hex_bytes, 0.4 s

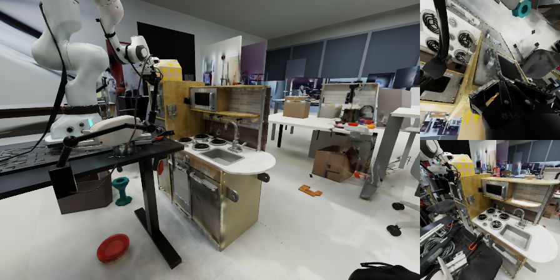R -400 1 1322, 14 89 42, -95 -1 32, 0. Camera 404, 0 29 96, 100 0 0

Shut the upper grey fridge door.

7FE8048017F87EF7FBFFF
